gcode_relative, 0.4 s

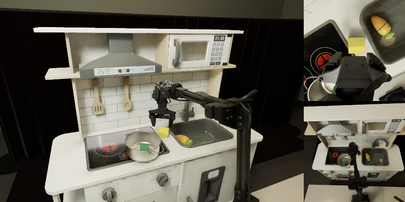R 367 19 70, 14 -12 -98, -55 -84 2, 50. Camera -183 323 416, 84 -40 -38, -42 -91 2

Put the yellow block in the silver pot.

G91 G1 X2.3 Y-2.5 Z-1.6 A-0.1 B0.0 C0.0 S50.8
